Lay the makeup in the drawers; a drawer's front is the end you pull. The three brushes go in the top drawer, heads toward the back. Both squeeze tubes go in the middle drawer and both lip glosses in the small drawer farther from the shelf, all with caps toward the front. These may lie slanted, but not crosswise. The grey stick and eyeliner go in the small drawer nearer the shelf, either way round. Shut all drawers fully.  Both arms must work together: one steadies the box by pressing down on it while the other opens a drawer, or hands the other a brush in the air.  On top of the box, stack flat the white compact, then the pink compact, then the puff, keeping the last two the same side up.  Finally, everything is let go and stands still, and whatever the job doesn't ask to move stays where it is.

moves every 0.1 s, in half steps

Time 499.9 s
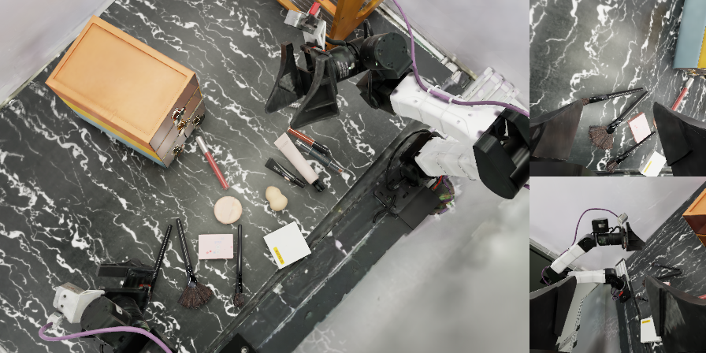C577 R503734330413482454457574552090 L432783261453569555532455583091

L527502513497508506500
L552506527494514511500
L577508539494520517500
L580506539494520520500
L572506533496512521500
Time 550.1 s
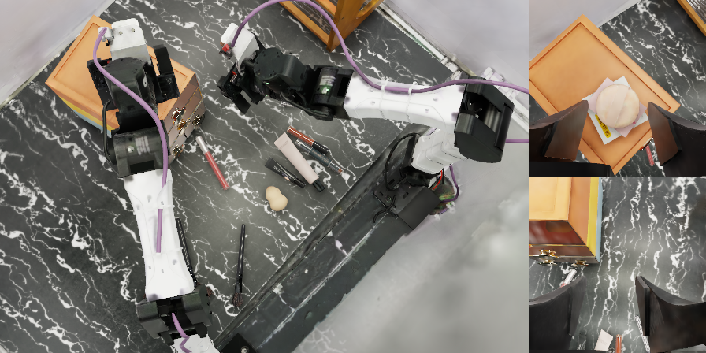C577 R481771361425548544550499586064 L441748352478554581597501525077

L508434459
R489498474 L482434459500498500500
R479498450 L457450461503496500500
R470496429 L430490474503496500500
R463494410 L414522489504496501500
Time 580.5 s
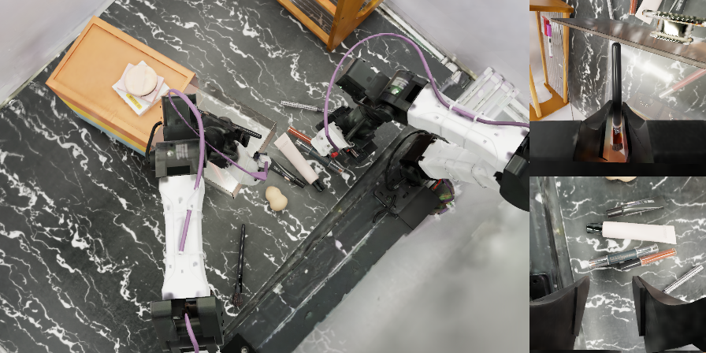C577 R534796329449576460434495575056 L482772335552577538470558424016

L500502500499500499508
hold
L497478497
L493454493
L490430490
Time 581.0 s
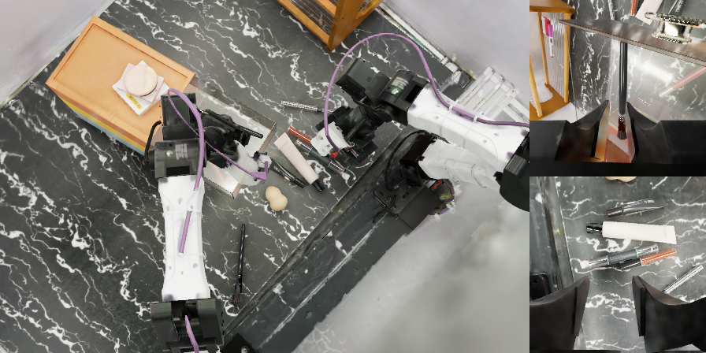C577 R534796329449576460434495575056 L482768335552576539470558425020

L487418490
L486428483493496499500
L482442479486494497500
L472466471473480495500
L464482466466468494500
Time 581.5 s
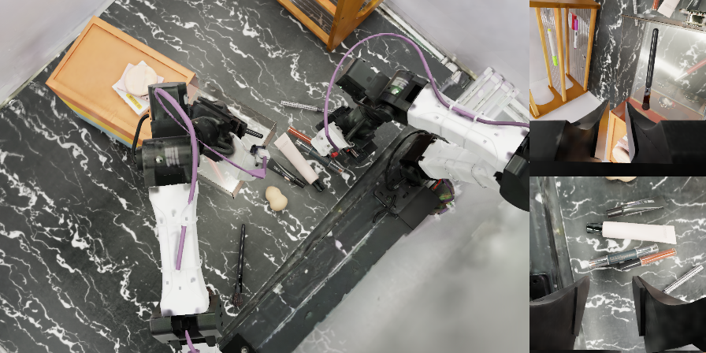C577 R534796329449576460434495575056 L481748334550574544472562427020

L457500456459454492500
L452510451456446492500
L447520451456442492500
L445524456459438492500
L441532460461436491500
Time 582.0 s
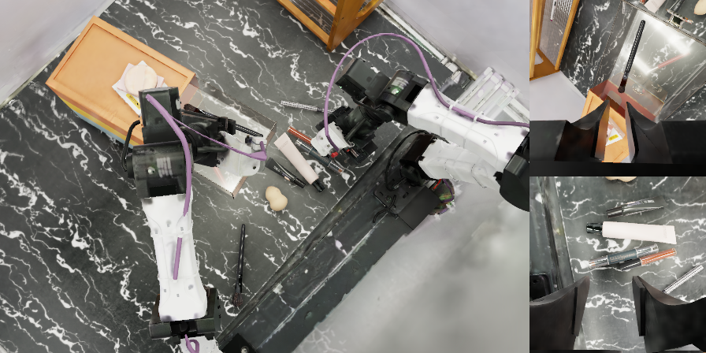C577 R534796329449576460434495575056 L474744326541580543496549413020

L440530461463436491500
L440524458468436493500
L438518454469436494500
L438518446470436493500
L437514436472438494500
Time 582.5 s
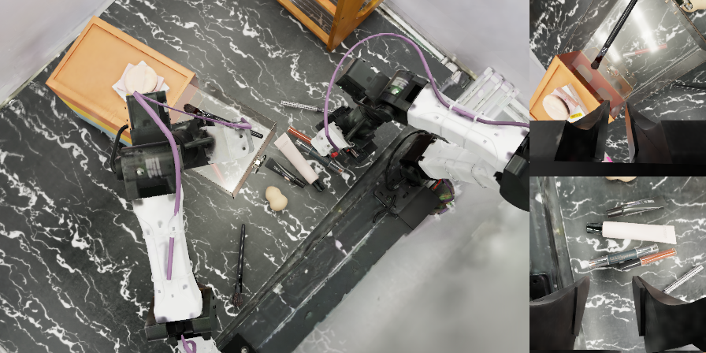C577 R534796329449576460434495575056 L465749320531586540528532410020

R483488477501486499500 L436516429472438494500
R468476456503474500500 L434514427475438494500
R468474459503476500500 L451510447482454496500
R454462461507474504500 L455514454482458496500
R444456463508476506500 L457516458483462497500
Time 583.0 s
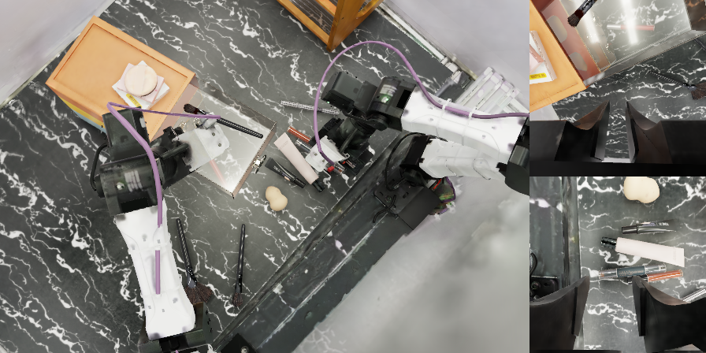C577 R532795320458577452423498564056 L456751310523590537554520418020

R438454451510470507500 L455520454480460497500
R431454444508468509500 L451524450480460497500
R431458444508472511500 L450522451484458498500
R429458441508470511500 L451524450484458498500
R424460437508470511500 L450526457487458498500
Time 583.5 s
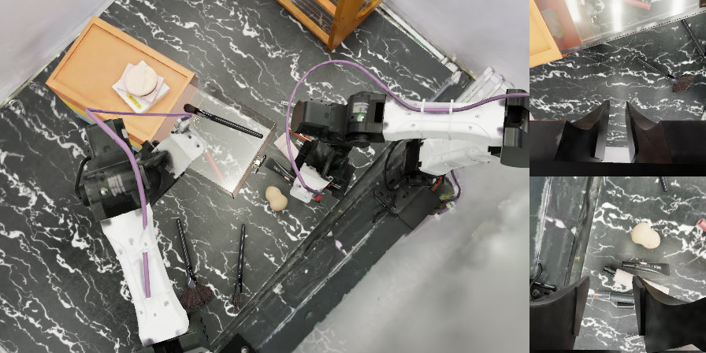C577 R522789308471578445410497544056 L448757301518594530571509430020

R423460435507470513500 L448528467490460501500
R420464433507472513500 L448534470490460501500
R437470450507480513500 L459526478493468501500
R437472447505480514500 L458526483496468501500
R436472446505478514500 L455530483497466503500
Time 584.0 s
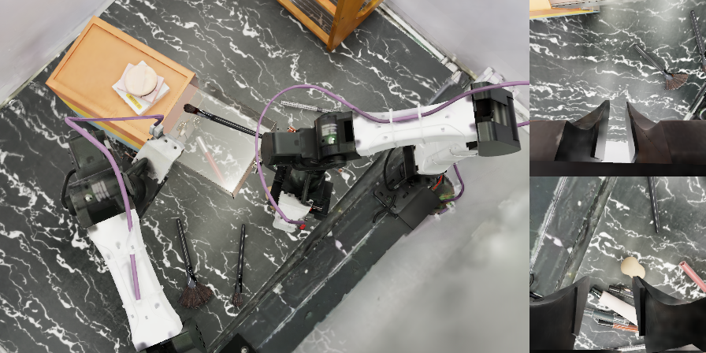C577 R513786296480579443404496528056 L442763296514595526583503444020

R426470430505472514500 L451538475494462503500
R436474443504478516500 L456530481496468504500
R438480443503478514500 L454532484496468504500
R438482443504476516500 L452536485496466504500
R423478430504470516500 L448546478494462503500
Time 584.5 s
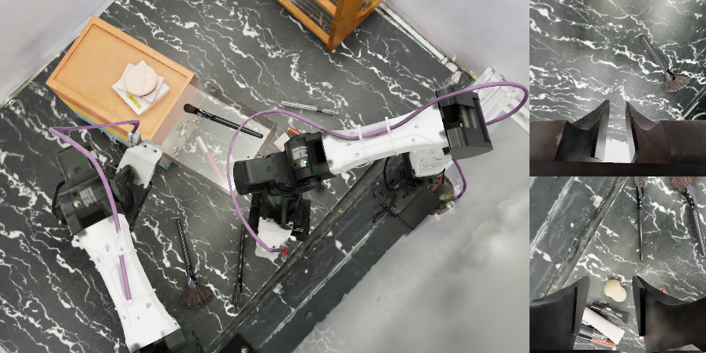C577 R502785285486579441401494515056 L435771291511597523591500459020

R437484441503474514500 L452536482496468504500
R437490453503474511500 L452538485496468504500
R434492464503474511500 L451540487497466506500
R416490457500470511500 L445554481496462504500
R437494461500474508500 L454546484496468504500
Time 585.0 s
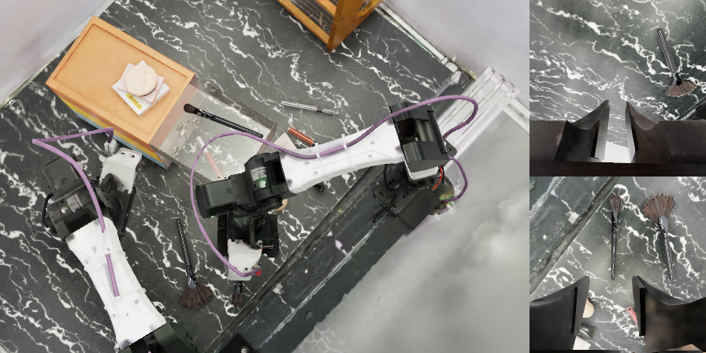C577 R487786278490580441401490502056 L429780287507598521597498477020

R442502467499474507500 L451546487496466504500
R445502473496472504500 L449552491494466506500
R424500471493470507500 L444566485493462504500
R439502475491474506500 L453562487491468503500
R448512484491476503500 L451566487490468501500
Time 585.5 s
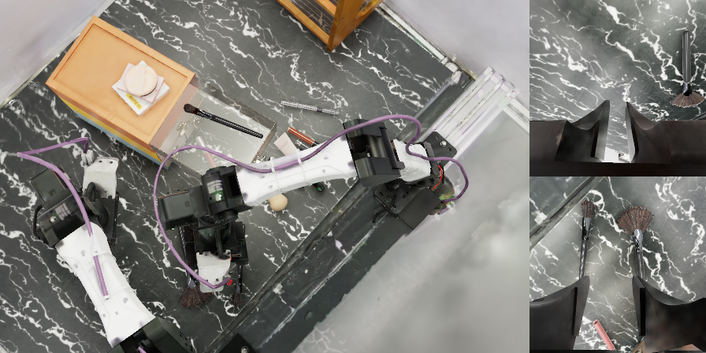C577 R474790273497580440401488489056 L422787284502598520600499494020

R449514488490476501500 L452566488490470501500
R431512486490474504500 L452572488492470500500
R448510487490480504500 L462560487492474500500
R470522490492482500500 L472544491493482501500
R487520490493484499500 L482528496493488501500
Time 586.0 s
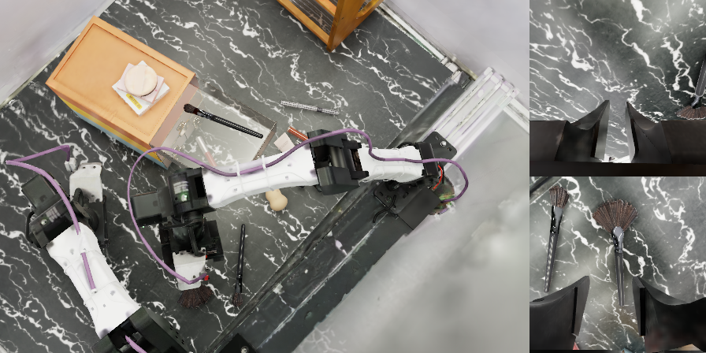C577 R462797273501579438403487481056 L416794282499598518600499507020

R478512486491484503500 L486522497494492500500
R476514484490486504500 L489522494494494500500
R486514489493488501500 L490522496494494500500
R496510490493490501500 L492520497494496500500
R499502490493492501500 L496514496
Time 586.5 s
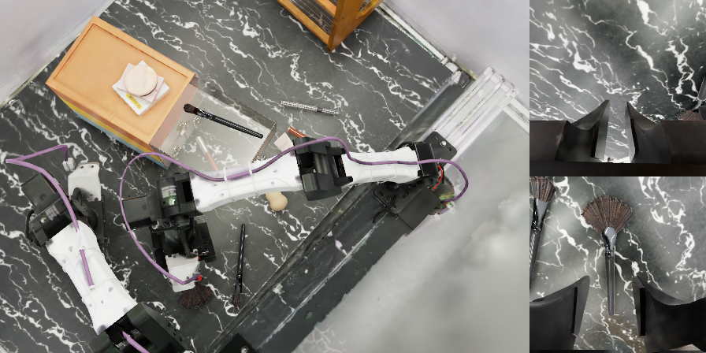C577 R458802272504578437404486477056 L415796283499599516600500509020

R500502492493494501500 L499508496
R502506490493496501500
R503512492493496501500
R504516493494496500500
R497502491493496504500
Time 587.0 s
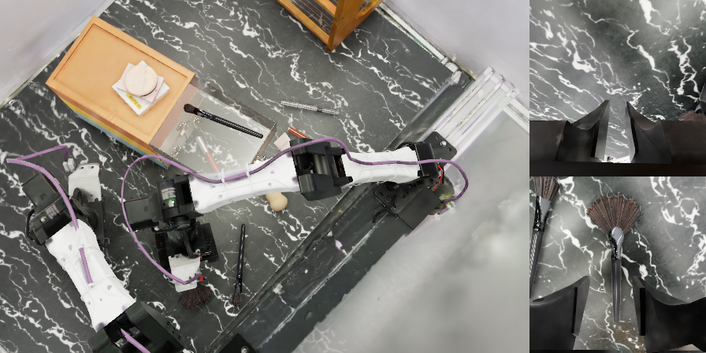C577 R460806272507578437404489476056 L415797282499599515600500509020

R490486490493496507500
R493486490493496507500
R496486490493496507500
R496486490493496507500
R496484490493496507500
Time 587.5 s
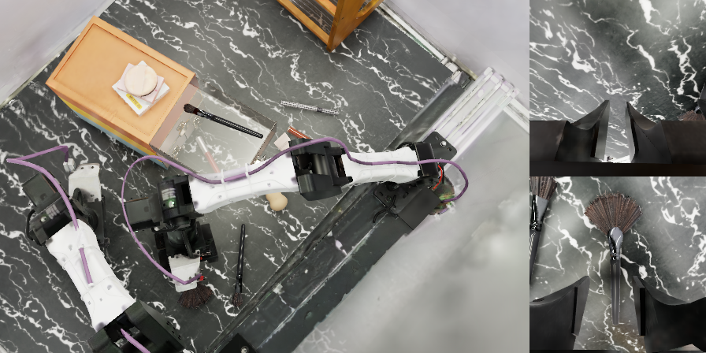C577 R460807272506577437404488476056 L415797282499599515600500509020

R494478491493496507500
R496478493494496506500
R496480496497498506500
R496482499
R496482499
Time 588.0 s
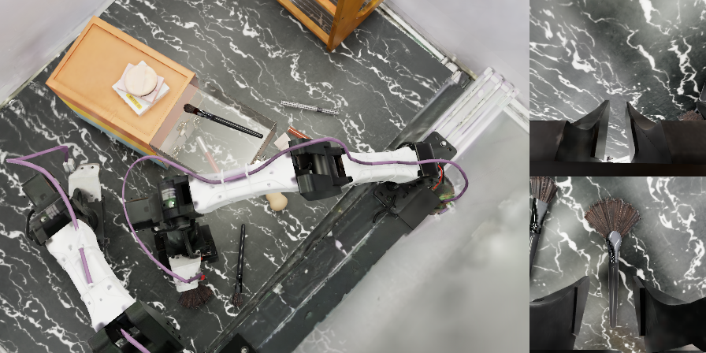C577 R459806271507576435404487474056 L415797282499599515600500509020

R496484499
R497484500
R496486501
R496492501
hold
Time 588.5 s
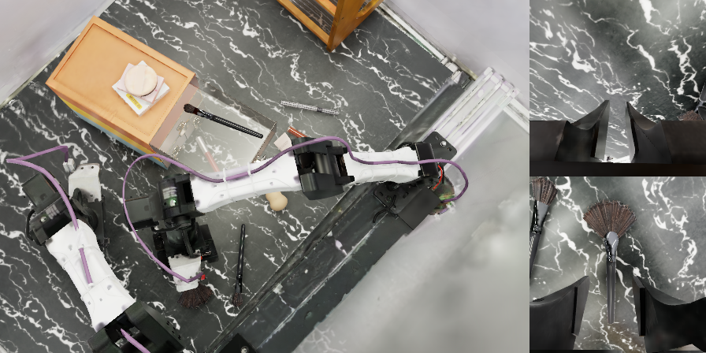C577 R459804271505576435405484475056 L415797282499599515600500509020

hold
R500504500
R500504500
R501506501
R500506503
R500506503
R501506501
R501504501
R501506501
R500512500501500499471
R500516500501500499471
R500520500501500499478
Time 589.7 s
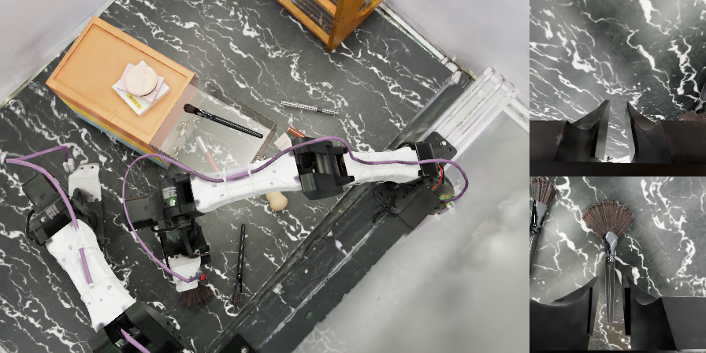C577 R459803271505576435405484475028 L415797282499599515600500509020

R500526500
R501532501
R504534501
R506536503
R506538503
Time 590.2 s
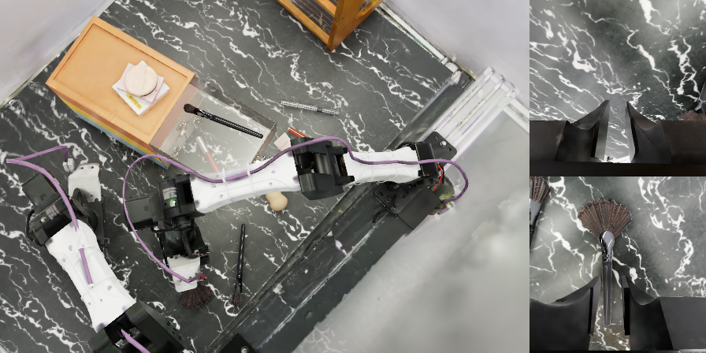C577 R458805270503575434405482475027 L415797282498599516600500509020

R507540504501500493500
R507540504501500493500
R506542503
R507544501501500493500
R510550502501500493500
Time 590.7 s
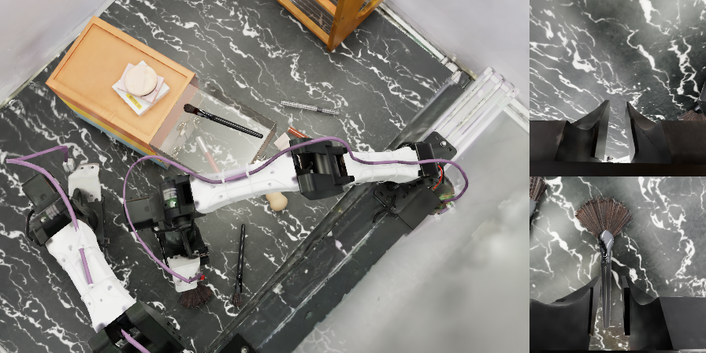C577 R457806270503575434405482475027 L415797282498599516600500509020

R511554503501500493500
R511552503501500493500
R508546503501500493500
R506542500
R507542501
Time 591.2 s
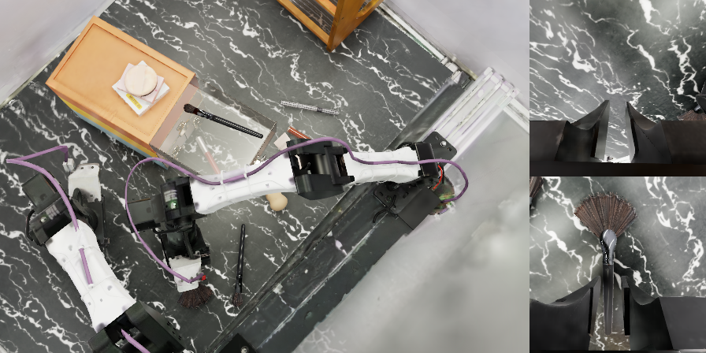C577 R457810270503575434405482475027 L415797282498599516600500509020

R510542502501500493500
R511542503501500493500
R513542504503500492500
R511536503503500492500
R511532503501500493500
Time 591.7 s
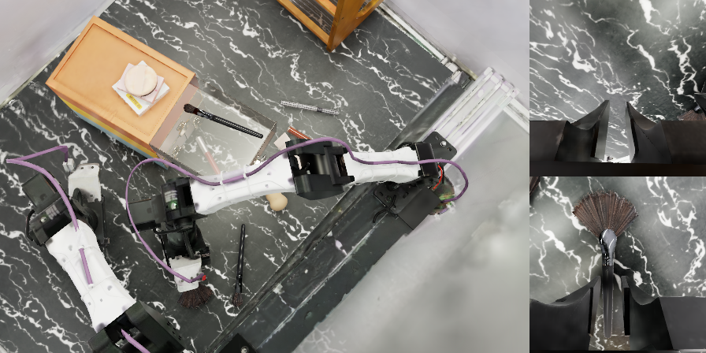C577 R457811270503575434405482475027 L415797282498599516600500509020

R511532503501500493500
R510532504501500493500
R504520501
R503516500
R500500500500500500500
